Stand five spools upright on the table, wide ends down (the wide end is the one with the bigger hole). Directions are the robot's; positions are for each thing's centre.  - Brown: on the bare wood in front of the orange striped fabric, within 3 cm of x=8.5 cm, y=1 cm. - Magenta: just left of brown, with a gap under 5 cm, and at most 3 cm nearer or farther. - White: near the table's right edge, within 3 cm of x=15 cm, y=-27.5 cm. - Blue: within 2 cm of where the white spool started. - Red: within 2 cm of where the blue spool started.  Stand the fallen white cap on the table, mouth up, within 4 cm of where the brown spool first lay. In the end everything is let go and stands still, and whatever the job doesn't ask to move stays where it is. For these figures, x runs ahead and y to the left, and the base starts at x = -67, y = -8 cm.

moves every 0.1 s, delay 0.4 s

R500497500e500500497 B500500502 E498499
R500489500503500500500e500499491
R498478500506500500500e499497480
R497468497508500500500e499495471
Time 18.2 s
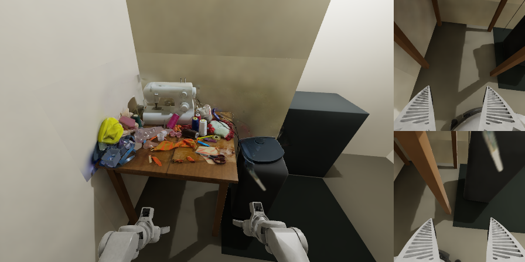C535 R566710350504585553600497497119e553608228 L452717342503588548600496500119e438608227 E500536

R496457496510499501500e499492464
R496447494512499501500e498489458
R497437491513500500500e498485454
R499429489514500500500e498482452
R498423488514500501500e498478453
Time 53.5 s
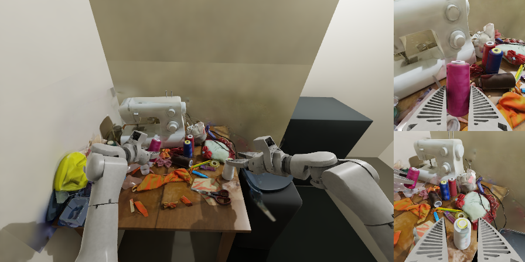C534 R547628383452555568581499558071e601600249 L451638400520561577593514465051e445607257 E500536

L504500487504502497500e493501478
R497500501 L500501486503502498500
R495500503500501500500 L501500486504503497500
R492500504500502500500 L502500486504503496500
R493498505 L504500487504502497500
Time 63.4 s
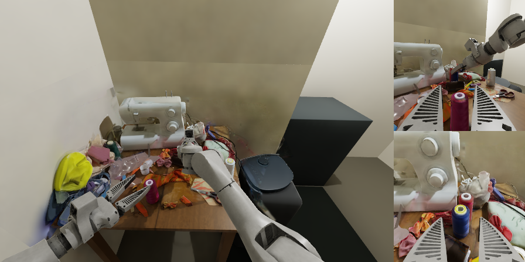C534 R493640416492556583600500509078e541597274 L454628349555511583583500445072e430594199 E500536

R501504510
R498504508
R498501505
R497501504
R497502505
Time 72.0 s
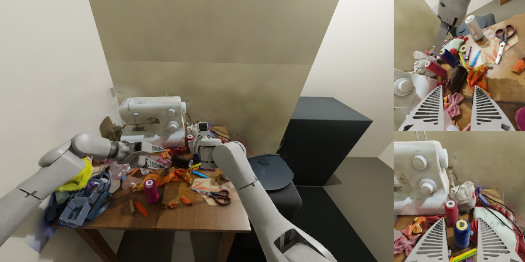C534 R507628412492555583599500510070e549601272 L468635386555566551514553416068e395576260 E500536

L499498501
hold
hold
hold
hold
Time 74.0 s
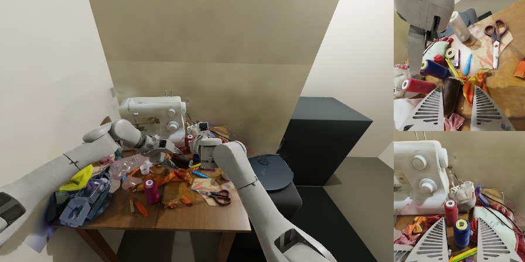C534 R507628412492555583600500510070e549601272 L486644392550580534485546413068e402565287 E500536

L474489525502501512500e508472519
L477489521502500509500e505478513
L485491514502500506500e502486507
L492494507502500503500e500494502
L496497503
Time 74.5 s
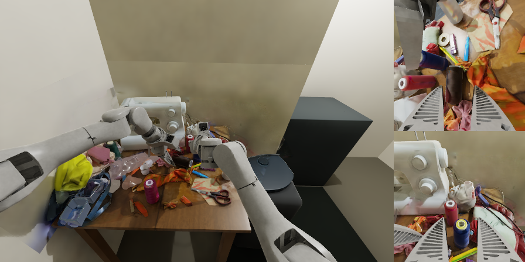C534 R507628412492555583600500510070e549601272 L477645400532590531468540414068e406552301 E500536

L497500502
L497500502
L497500502
L498500502
hold
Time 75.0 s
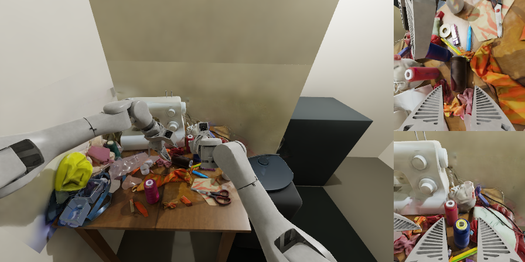C534 R507628412492555583600500510070e549601272 L474643403528590532466541415068e407547303 E500536

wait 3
L500506500505499498500
L501511500510498495500
L498513495506498497500
L498514496
L503512503
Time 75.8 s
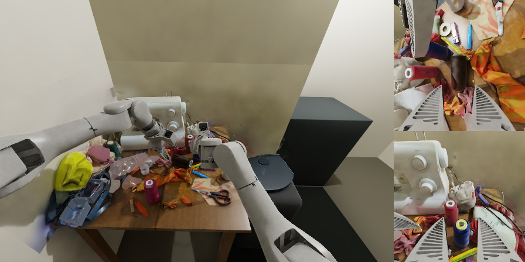C534 R507628412492555583600500510070e549601272 L474643404528590534467542416068e407547303 E500536

L505512504
L507512503
L507513504
L506513504
L507513503
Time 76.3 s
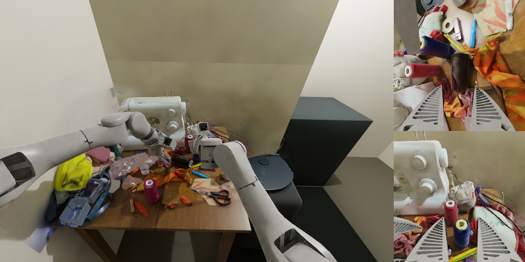C534 R507628412492555583600500510070e549601272 L474648406529586542470550418068e405551300 E500536

L507513504
L507512503
L506510502
L506508502
L504505501500501499495
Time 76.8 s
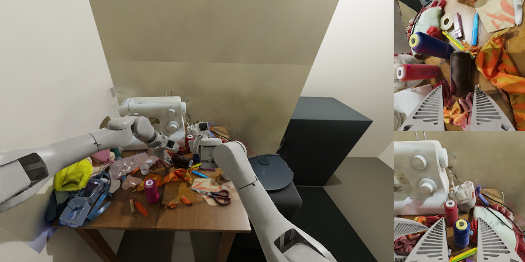C534 R507628412492555583600500510070e549601272 L476655409529586542470549418068e409554302 E500536

L503502499500501499495
L502501498500500500494
L502501498500500500494
L501500498500500500494
L500501499500500500494
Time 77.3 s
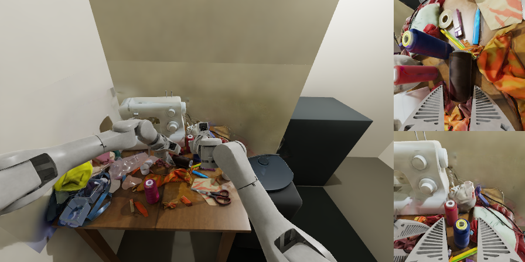C534 R507628412492555583600500510070e549601272 L477658410530586542470550419063e412555304 E500536

L500500499500500500494
L500500500500500500494
L500500500500500500494
L500500500500500500494
L500500500500500500495
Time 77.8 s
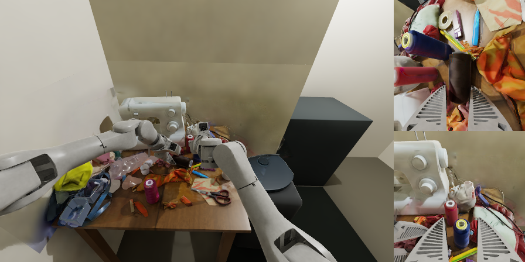C534 R507628412492555583600500510070e549601272 L478658410530586542470550419049e412555304 E500536

L500500500500500500495
L500494500500500500507
L500488500
L500487501
L500486502
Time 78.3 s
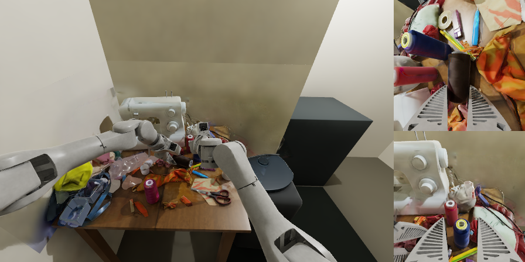C534 R507628412492555583600500510070e549601272 L478658410530586541470550419046e412555304 E500536

L500484501
L501486501
L501486500
L501484500
L501486501
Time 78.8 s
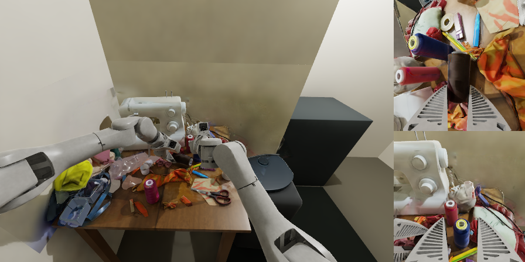C534 R507628412492555583600500510070e549601272 L478653410529586542469550419046e410554303 E500536

L501486500
L501484499
L501486500
L501486501
L502484500
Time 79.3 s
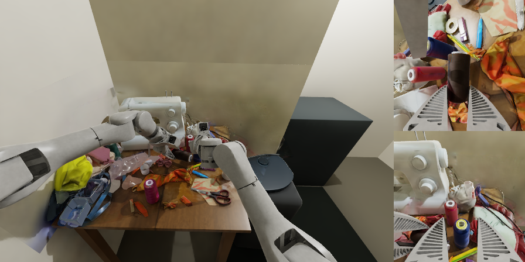C534 R507628412492555583600500510070e549601272 L478647410529586542469550419046e409551303 E500536

L502485501
L501492500
L501497500
L501498499
L502498499
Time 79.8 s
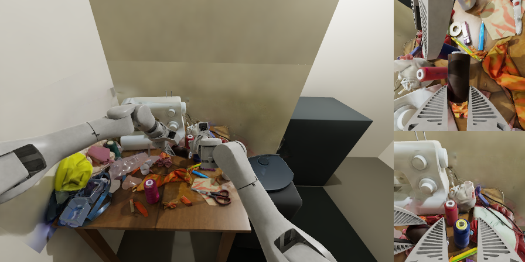C534 R507628412492555583600500510070e549601272 L478641410529586542469550419046e408549303 E500536

L502498499
L502498499
L501498500
hold
hold
hold
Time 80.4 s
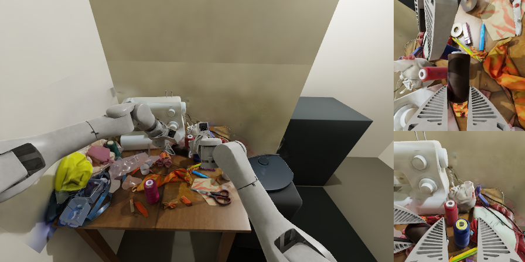C534 R507628412492555583600500510070e549601272 L478640410530586542470550419046e407549303 E500536

hold
L500498495504503503500
L500496489508505507500
L498498486508505508500
L498498486508505508500
L497497487509505509500
L499498487509505508500
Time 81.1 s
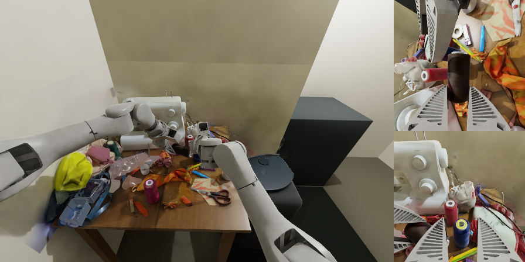C534 R507628412492555583600500510070e549601272 L478638408528585545465553423046e406548301 E500536

L499498486509505508500
L499498485509505509500
L499498486509505508500
L499499486508505508500
L499500485509506508500
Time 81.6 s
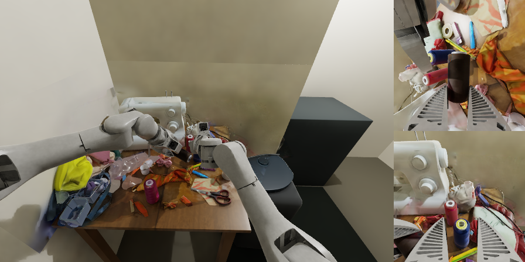C534 R507628412492555583600500510070e549601272 L478636402520580556451558435046e401549296 E500536

L500499485508505508500
L499500485508505508500
L500500485509506508500
L500501485508505508500
L500501485508505508500
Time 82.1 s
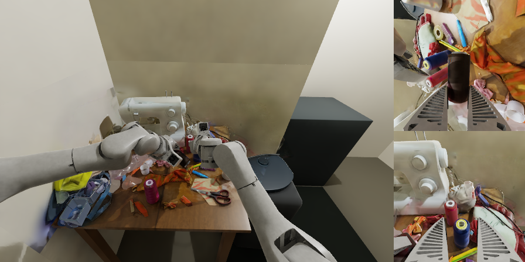C534 R507628412492555583600500510070e549601272 L477634395514573566437558449046e398550292 E500536

L500500484509505508500
L500502484508505508500
L500502484508505508500
L500501484509505508500
L500502484508505507500
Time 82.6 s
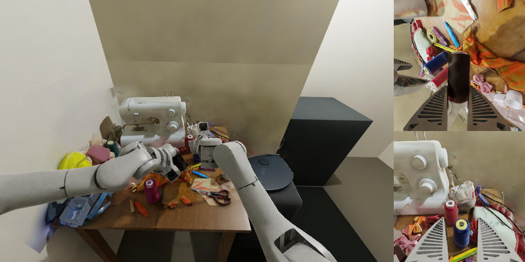C534 R507628412492555583600500510070e549601272 L477633390511565576425556464046e396553289 E500536

L500502484508505508500
L500501484508505508500
L501502484507505508500
L501502484508506508500
L501503483508506508500
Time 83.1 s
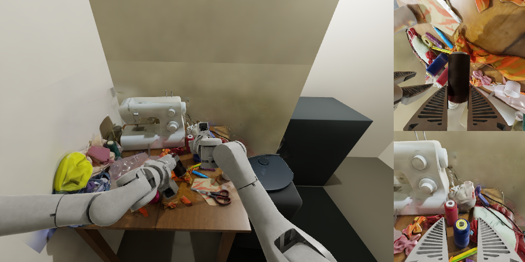C534 R507628412492555583600500510070e549601272 L477632383510552585414548481046e395558284 E500536

L500504483508505508500
L500504484508505509500
L500505483508506509500
L500505484507505508500
L500506483508505509500
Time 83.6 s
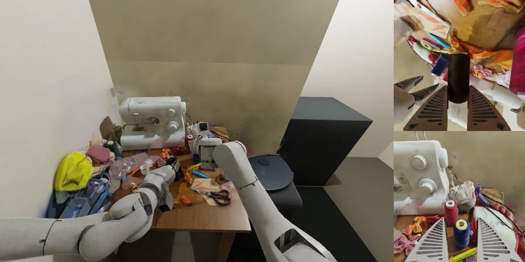C534 R507628412492555583600500510070e549601272 L478631376511541591408539494046e395562280 E500536

L500506483509506509500
L500508483507505508500
L501507484508505508500
L501507484509506509500
L501508484507505508500
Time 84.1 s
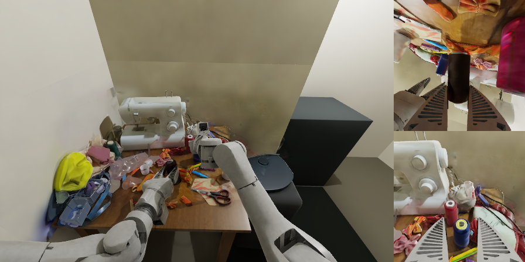C534 R507628412492555583600500510070e549601272 L478631369515527595403522509046e395567276 E500536

L501510487506504507500
L502512488507505506500e503513488
L502513489506504506500e503513488
Re496500498 L502519488502502503500
Re496500498 L503517493
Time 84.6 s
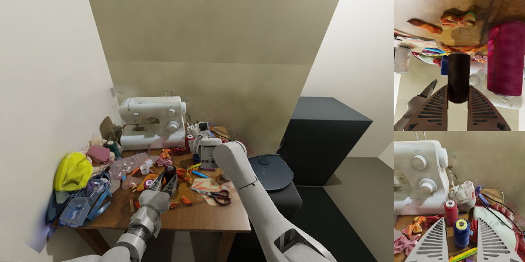C534 R507628412492555583600500510070e549601272 L478633363520516597402508519046e395570272 E500536

L503513496
L504509497
L504507498
R499500502499499499500 L504504498
R497500504 L504502498
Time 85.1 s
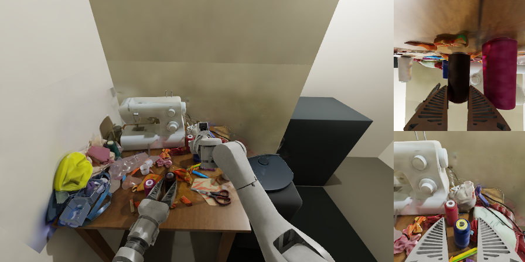C534 R507628412492555583600500510070e548600272 L477640360522511597402501522046e398576270 E500536

R494498508498497499500 L504501498500501500516e498502493
R491498511497495499500 L503500497500501500516e498501492
R490497513496495499505 L503505493499502501510
R490496513496495500505 L503503496
R490495513497495500505e505487524 L502496495
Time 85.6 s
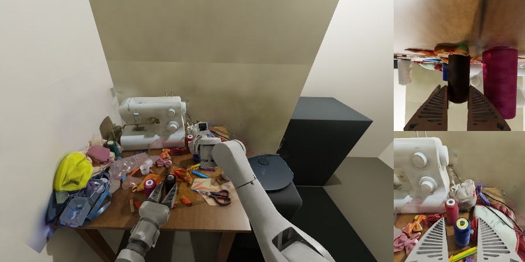C534 R506629413491557582599499511070e548600273 L477642361522511597402501522049e399578269 E500536

R491496512497495499500e507487524 L501489495
R495496512498496498500 L499488495
R495495511498496499500 L499489495500500500505
R493497508498496500500 L499489496500500500505
R494497507499497499500 L500490496
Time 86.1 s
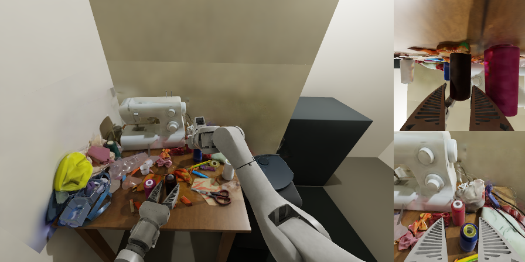C534 R501630418484563576598500521075e548594284 L478640359523511597403501523061e398577268 E500536

R494497505499498499500 L500491496e494496491
R496497503 L500492496e495496491
R496497502e507497506 L501497492
R497498501e508498506 L500496495
R503496504 L500495497
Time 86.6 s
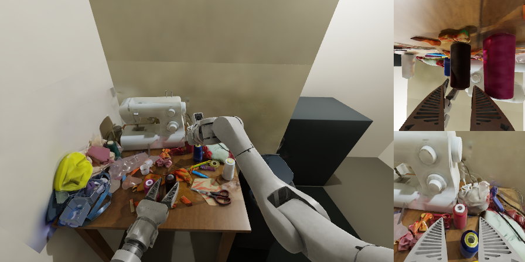C534 R500630422482566573597498525075e549590291 L477634358522510597403501522065e395574266 E500536

R501496503 L500495497
R499496502 L500495497
R499497502 L500496497
L500497497500500501505
Re508499504 L500497497500500501505
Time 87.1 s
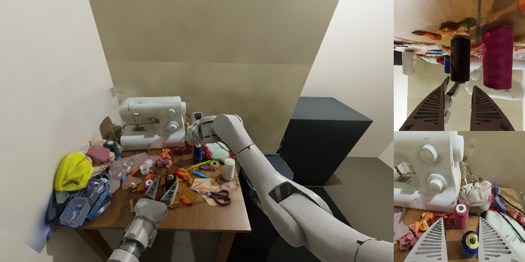C534 R499630421481567572597499526075e551589293 L477632356523511597403502523065e393572265 E500536

Re509499504 L501497498
R506499503 L501498498e497499492
L500498498e497499491
L501503493
L501500496
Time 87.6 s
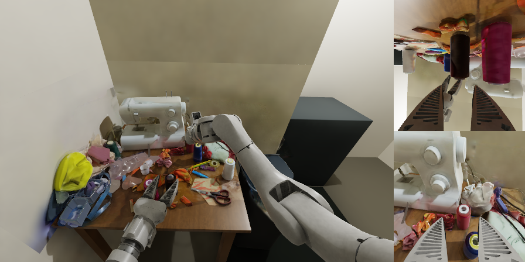C534 R498630422481566572596499527075e552588293 L477630356522511597403501522069e392571264 E500536

L501498498
L501497498
Re508499503 L501497498
Re509499504 L500497499
R504499502 L500497499
